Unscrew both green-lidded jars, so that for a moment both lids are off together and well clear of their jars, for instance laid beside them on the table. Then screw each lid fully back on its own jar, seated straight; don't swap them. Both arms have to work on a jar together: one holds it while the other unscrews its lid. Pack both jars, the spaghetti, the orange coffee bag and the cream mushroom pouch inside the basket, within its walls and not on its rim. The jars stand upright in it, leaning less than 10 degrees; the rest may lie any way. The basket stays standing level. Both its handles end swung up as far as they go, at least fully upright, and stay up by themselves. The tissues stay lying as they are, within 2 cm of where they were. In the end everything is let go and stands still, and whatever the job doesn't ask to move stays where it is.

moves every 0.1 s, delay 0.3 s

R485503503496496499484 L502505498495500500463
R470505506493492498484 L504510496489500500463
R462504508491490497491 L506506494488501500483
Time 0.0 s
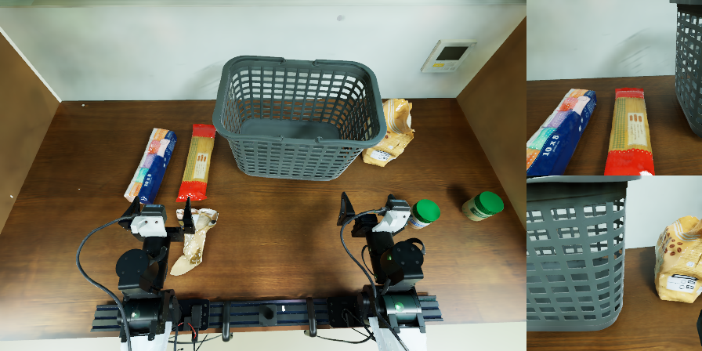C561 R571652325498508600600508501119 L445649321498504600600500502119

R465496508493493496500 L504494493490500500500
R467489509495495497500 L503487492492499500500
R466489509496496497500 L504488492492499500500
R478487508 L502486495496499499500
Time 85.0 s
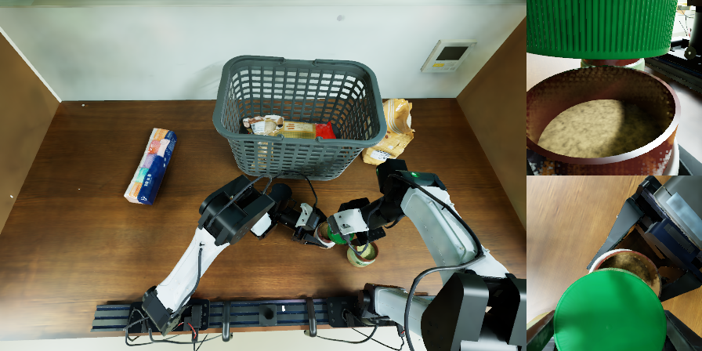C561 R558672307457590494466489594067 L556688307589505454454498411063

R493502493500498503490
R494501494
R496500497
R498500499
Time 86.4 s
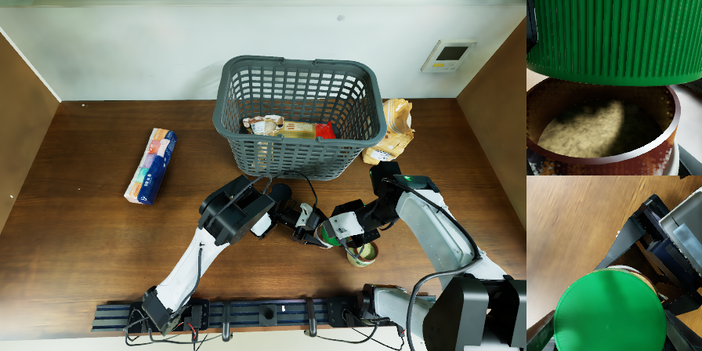C561 R553674306455589492460488591067 L556688307589505454454498411063

R499505508494497494490
R499506507492499493490
R501507506492501493490
R502507504493502493490
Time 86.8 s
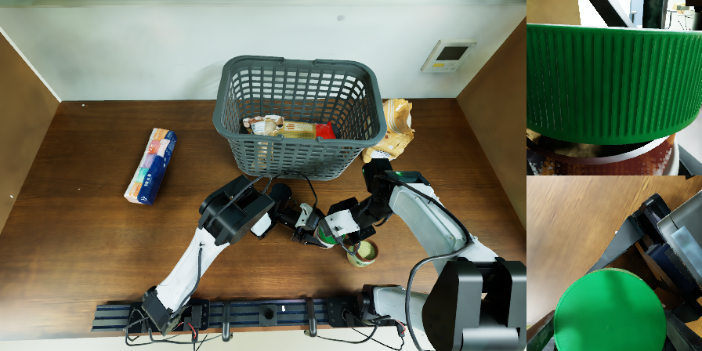C561 R552676308456589490456489589067 L556688307588505454454498411063

R502506504495502495490
R502508503496502496490
R502509504497502497490
R502509503498502498490
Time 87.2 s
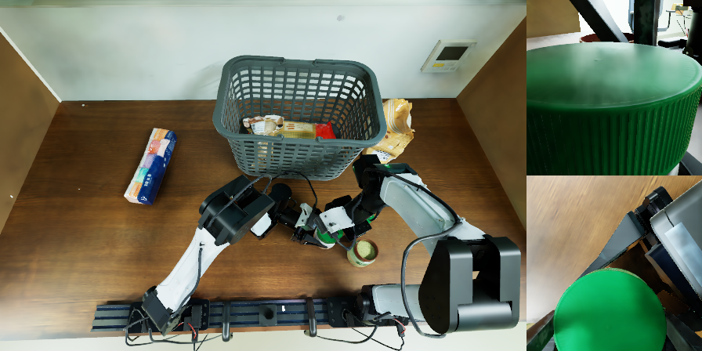C561 R552678309462591482453498588067 L556688306588505453453498412063

R502509502497502498490
R502509501497501498490
R502508501497501498490
R501506501
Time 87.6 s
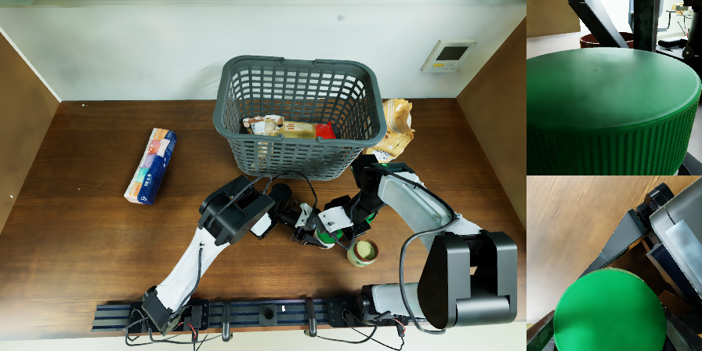C561 R552679309462591482454498589067 L556688307588505453454498411063

R501506501
R501506501
R501506501
R501506501
R501506501
R501506501
R501506501
R501506501
R501505501
hold
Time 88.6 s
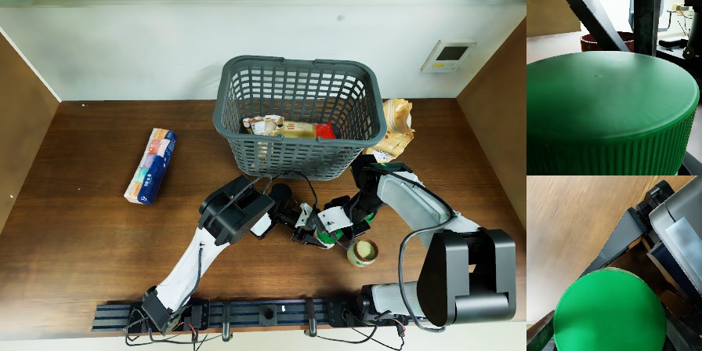C561 R552680309463591481454500589067 L556688307588505454454498411063

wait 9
R501501501500505499490
R501501501500509499490
R501501501500514499490
R501501501500518500490
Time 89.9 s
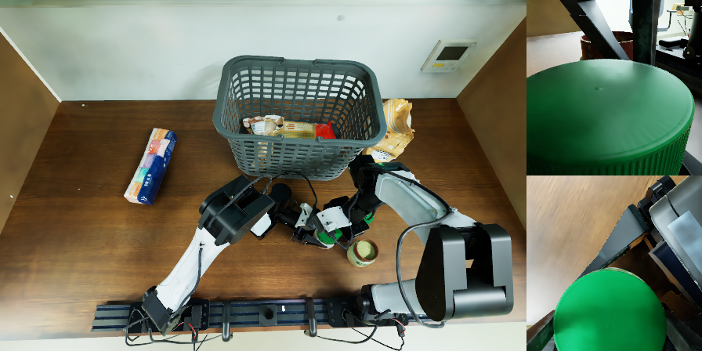C561 R552681309463591480454501589067 L556688307588505454454498411062

R501501501500523500490
R501501501500526500490
R502501500499528500490
R502501501499529500490
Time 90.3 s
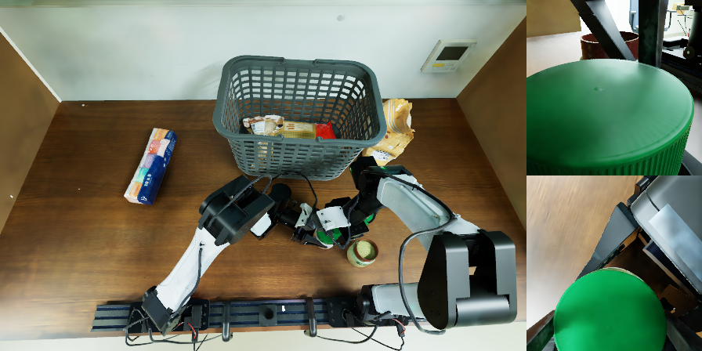C561 R552681309462591484465501594067 L556688307589505454454498411062

R502501501499530500490
R502500501498530500490
R502500501498531500490
R503500501498531500490
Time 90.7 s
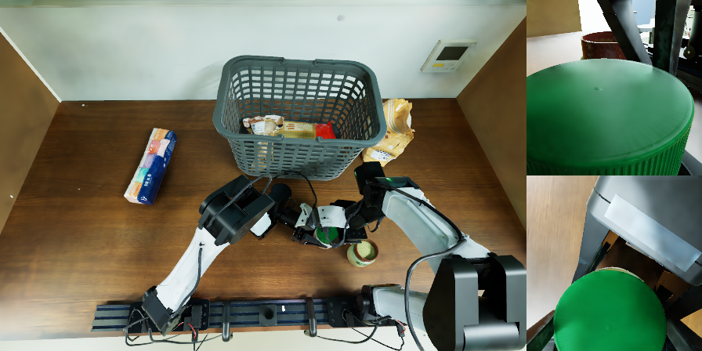C561 R552681309460591496490500600067 L556688307589505454454498411062

R503500500498531499490
R503500500498530499490
R503500500498530498490
R504500500499530499490
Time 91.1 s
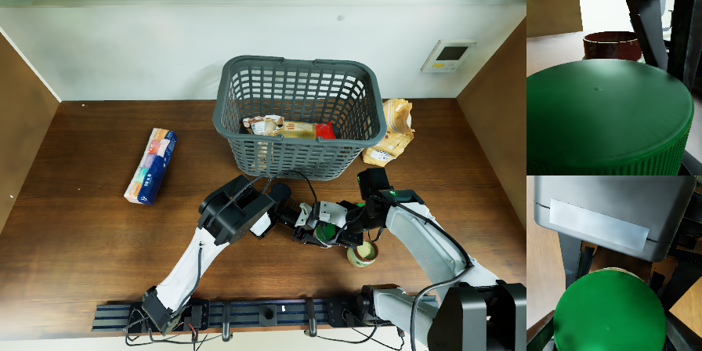C561 R552681309459591509523501597067 L556688307589505454454498411062

R504500500499531499490
R505500499498532499490
R505500499498532499490
R505500499498532499490
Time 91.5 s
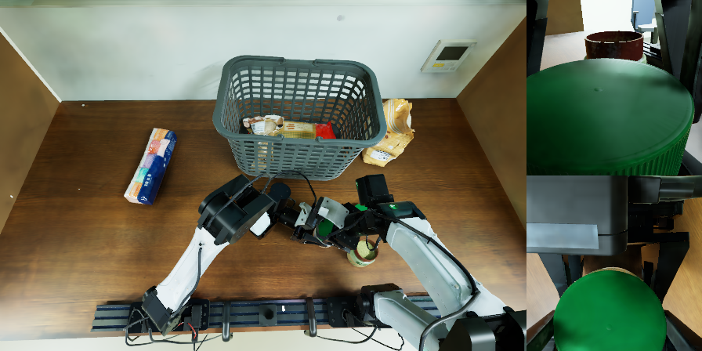C561 R552681309463591518545501589067 L556688308589505455455498411062

R506500499498533499490
R506501499498533499490
R507501499498534500490
R507501499499535500490
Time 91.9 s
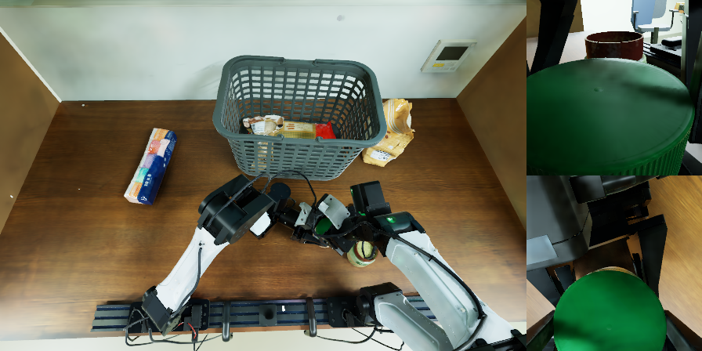C561 R551681309471592528569500572067 L556688308589505455455499411062

R508501499499528500490
R508501499499521500490
R508501499499515500490
R508501500499514500490
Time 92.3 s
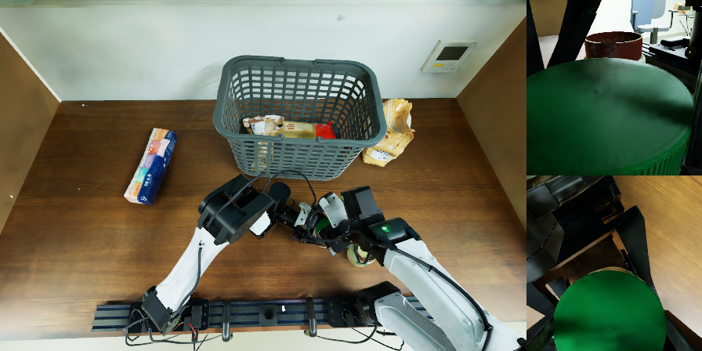C561 R551681309478592533583500556067 L556688308589505454454499411062

R508501500499513501490
R508501500499513501490
R509501500499513501490
R508501500499513501490
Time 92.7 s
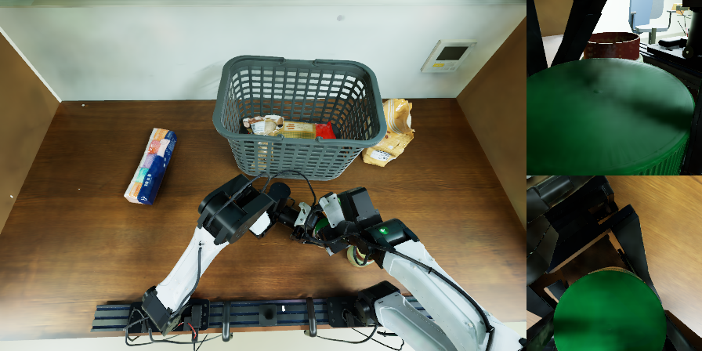C561 R551681309480592534585499553067 L555688307588504454454499411062

R507501500499512501490
R507501500499511500490
R507501500498511500490 L502500501
R507501501498511500490 L502500502
R506501501499510500490 L501500502
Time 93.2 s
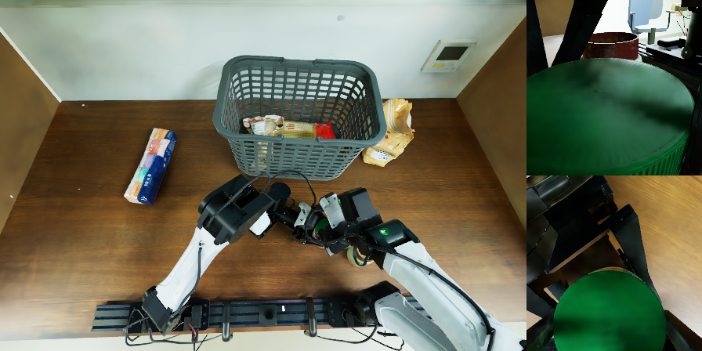C561 R551681309480592534585500552067 L555688307588504453453498412062

R506501502499509500490 L501500503
R506501502499509500490 L501500503
R506501502499508500490 L501500503
R506501502499508500490 L501500503
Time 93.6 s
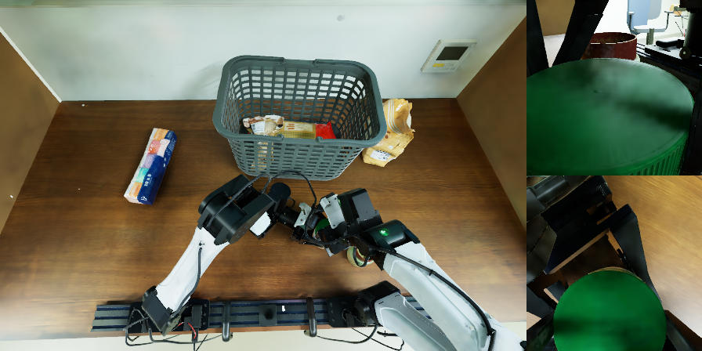C561 R551681309480592534586500550067 L555688307588504453453498412062

R506501502499508500490 L501500503
R506501502499508500490 L501500503500499500527
R506501502499508500490 L501500503500499500527
R504501501500503499490 L499500500500500500517
R500500499501494497490 L496498494499505499500
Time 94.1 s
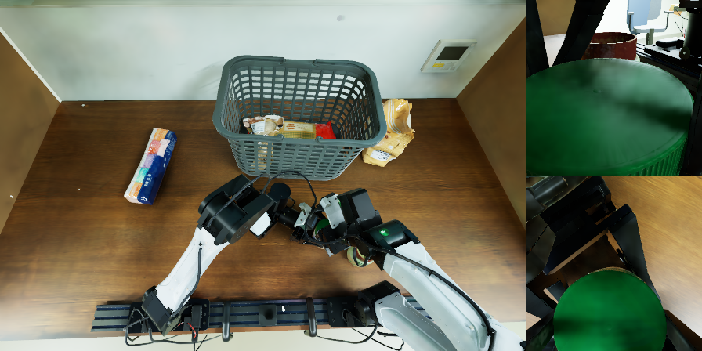C561 R551681309480592534588501548067 L556688307588505453453498412067

R499500499501491497490 L495497491499507499500
R499500499501491497490 L495498491499507499500
R499500499501491497490 L483496498499506499500
R499500499501492497490 L471494506499505499500
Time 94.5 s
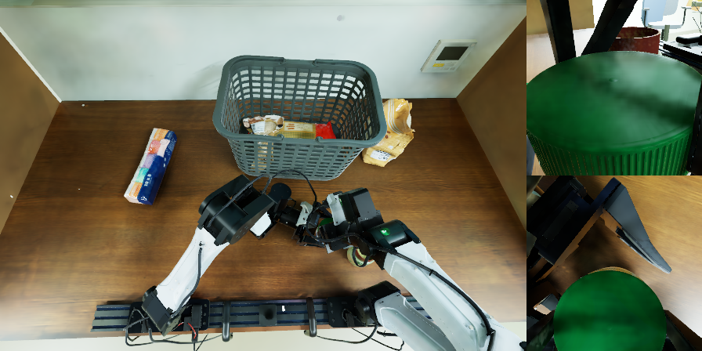C561 R553681310483592536593503536067 L557689310591506460460499408088

R499485499500493498490 L475495506500504499500
R500470498500495498490 L482492503501503498500
R498467502502496500490 L491492497501503498500
R492454512507497504490 L494493495501503499500
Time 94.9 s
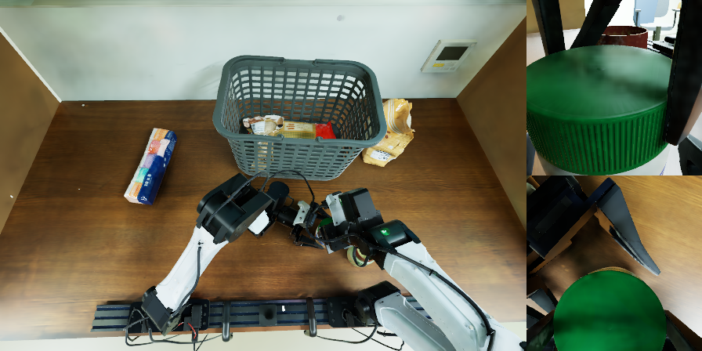C561 R553681309484592535592501540067 L552689311590505456456496410088

R490444515508498506490 L495493495
R489448514508498506490 L495493495
R492447515510497506490 L497493497
R498446511509496505490 L498497498
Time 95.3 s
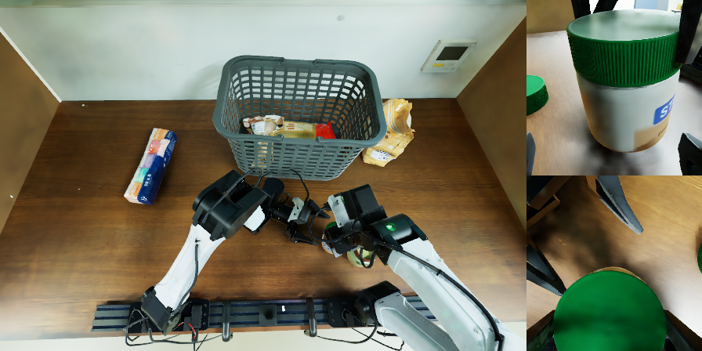C561 R556674305489595528591498541067 L551689311589505455455496411088

R500441511510496505490 L498500499
R496451511510495505490
R492451512510494506490
R491448512510493506490
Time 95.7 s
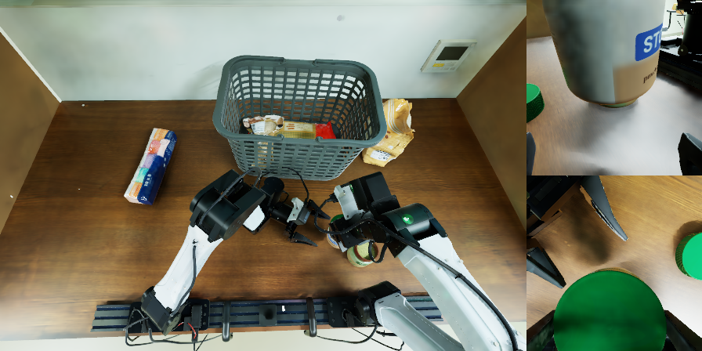C561 R558661307490595530591497541067 L550687310588505454454499411088

R491440516511492506490
R490453514510493506490
R487454514509492507490
R485452513509491507490
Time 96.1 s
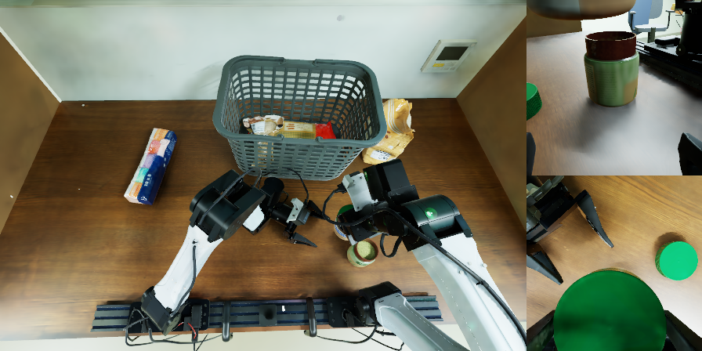C561 R559649309490593535590493544067 L550687310588505453453498412088

R483443517511490508490
R484454513510491508490
R484455513509491508490
R483452513509490507490
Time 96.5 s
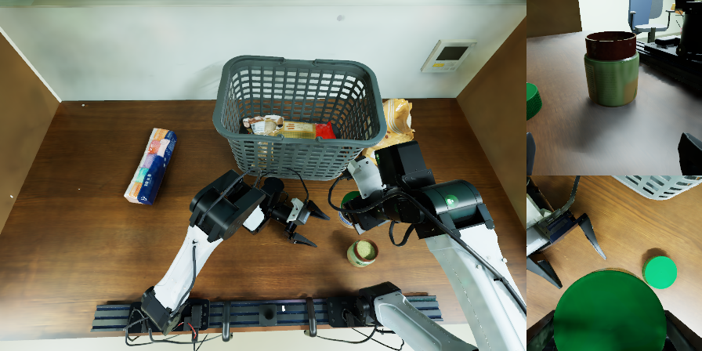C561 R559640313488592538587491548067 L550687310588505453453498412088

R481444517511490508490
R483454512510491508490
R482456513510491508490
R482454515509490508490
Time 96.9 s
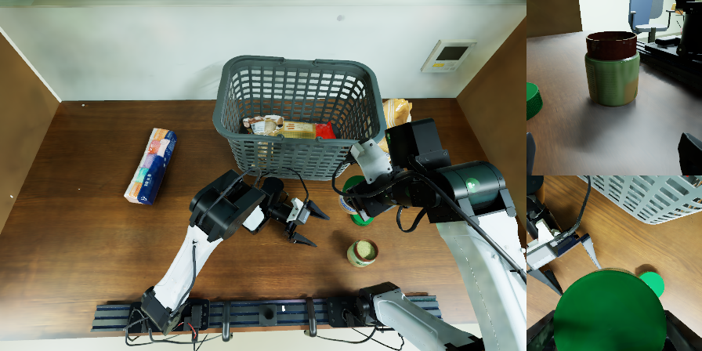C561 R557629317485590542585490552067 L550687310588505453454498411088

R481447520511489508490
R483457513510490508490
R482460517510489508490
R482460521510489508490
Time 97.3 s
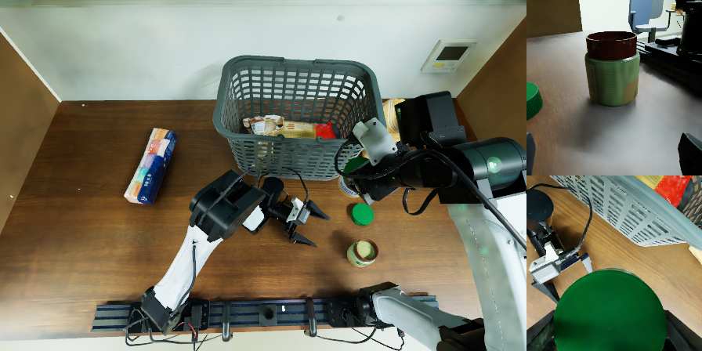C561 R555617323481587546581487557067 L550687310588505454454498411088

R480456530511488508490
R482465519509489507490
R482469522509489507490
R482471526509489507490
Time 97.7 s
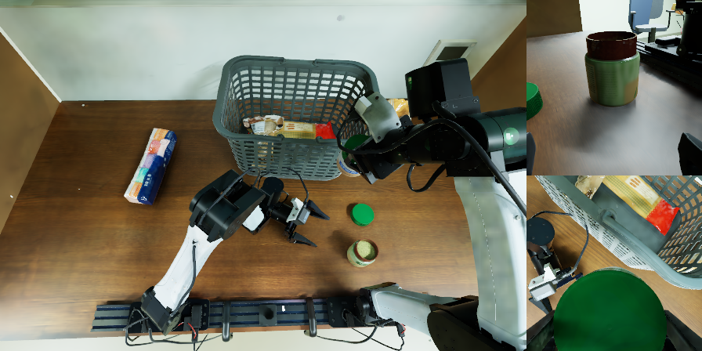C561 R553608332477584550578485561067 L550687310588505454454498411088

R481471536510488507490
R483477525508489506490
R483481525508488506490
R482481528509488507490
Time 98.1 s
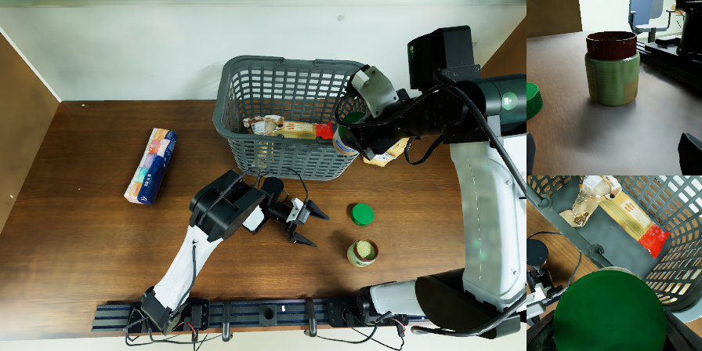C561 R551604340474581552574483564067 L550687310588505454454498411088

R481482536509487507490
R482484526508489507490
R482491524506488506490
R481495524505487506490
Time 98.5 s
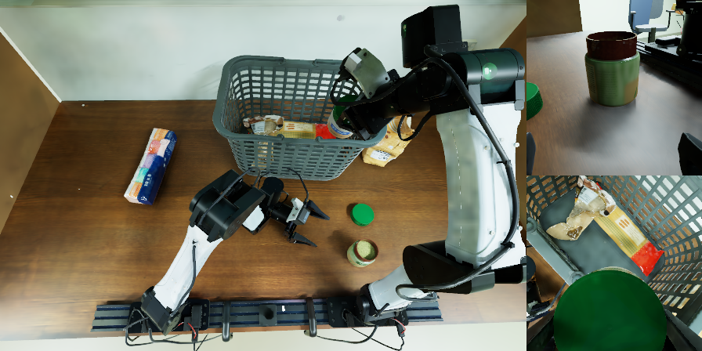C561 R550604351471580552570481569067 L550687310588505454454498411088

R480500531505486506490
R482498522504488506490
R482501519504488506490
R482501519504487506490
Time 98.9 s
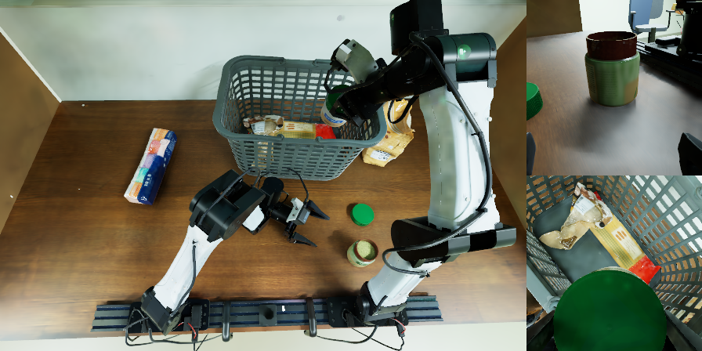C561 R547609362467581548564481575067 L550687310588505454454498411088

R481507523503486506490
R482505518503489506490
R482508515501489506490
R481508514502488506490
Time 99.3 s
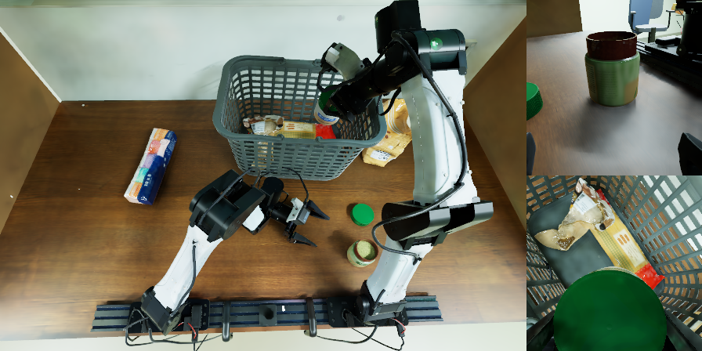C561 R546617370465583543558483580067 L550687310588505454454498411088

R480516518500487506490
R482510514501489506490
R481510513501489506490
R480509511502488506490
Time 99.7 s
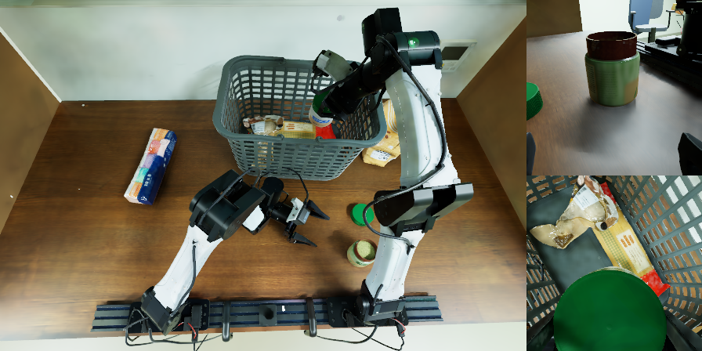C561 R544627375463586536551486585067 L550687310588505454454498411088

R478516512501487506490
R480510509501489507490
R480514506499489507490
R477518502498488506490
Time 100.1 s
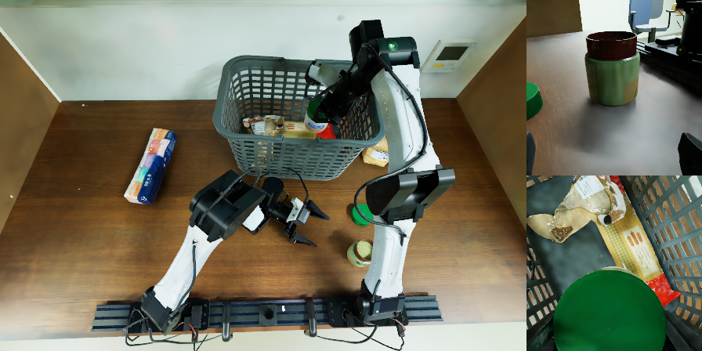C561 R543635378463588530546489588067 L550687310588505454454498411088

R475525501497487505490
R476518500498489506490
R474520494496489505490
R474521488496489505490
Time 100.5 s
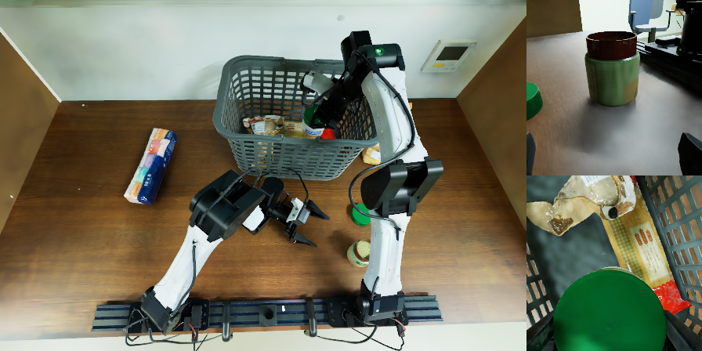C561 R542646380463590522538494592067 L550687310588505454454498411088

R472527484494488504490
R476515486496491505490
R478507491500493505490
R482508494502494506490
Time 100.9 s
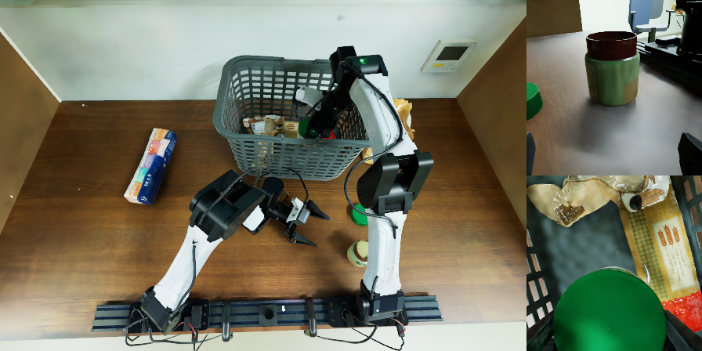C561 R540657378464593512532500595067 L550687310588505454454498411088

R483508491501495505490
R483497493503495506490
R483487498506496507490
R483483500507497507490
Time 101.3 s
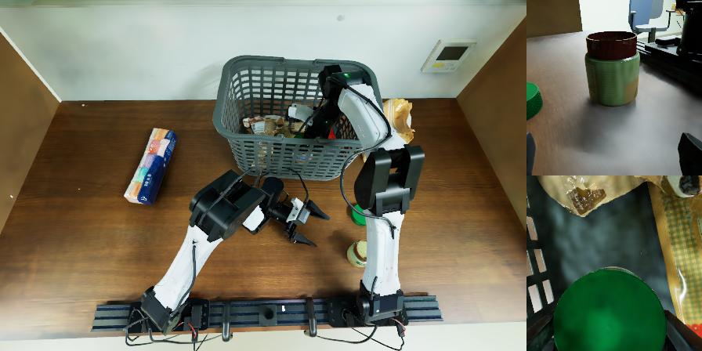C561 R537670374466594503527507596067 L550687310588505454454498411088

R484486500505497507490
R484489500504497507490
R484492500504497507490
R484493500504497507490
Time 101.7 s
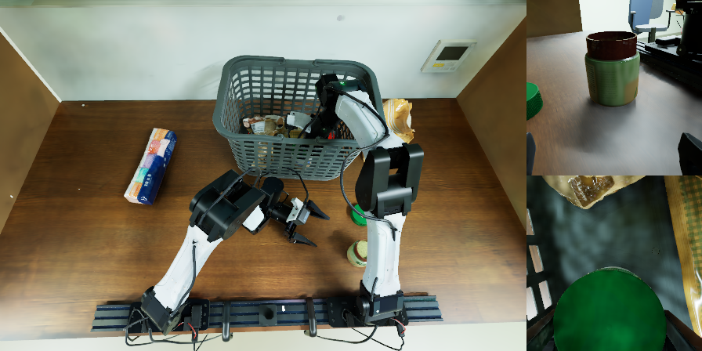C561 R537674373466594502525507596067 L550687310588505454454498411088

R484496500503497506490
R484498500502498506490
R484498500502498506490
R484498500501498506490
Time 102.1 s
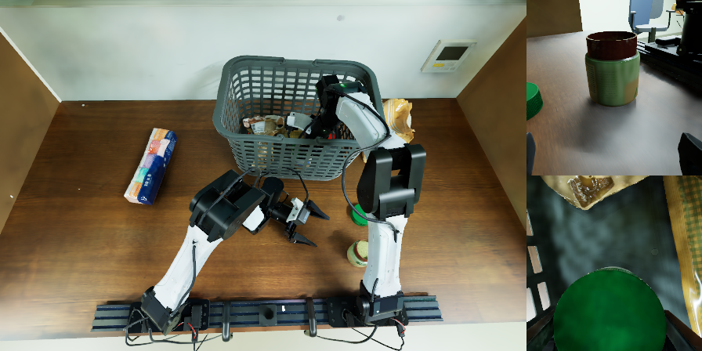C561 R537674373466594504525505597067 L550687310588505454454498411088

R484498499501498506490
R485498500501498506490
R485498499501498506490
R485498499500498506490
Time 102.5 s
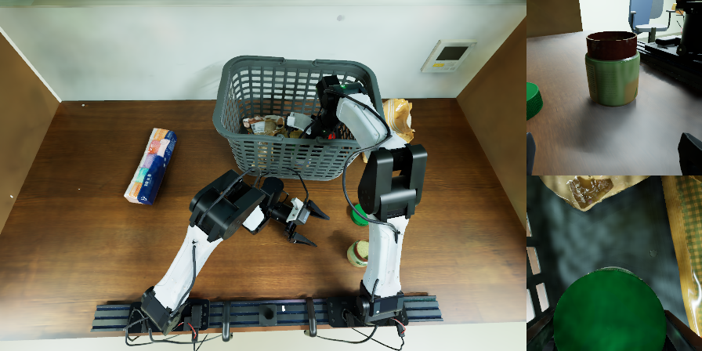C561 R537674373465594505525504597067 L550687310588505454454498411088

R486498498499498505490
R487497498499498504490
R487498498500498504490
R488498498500498504490
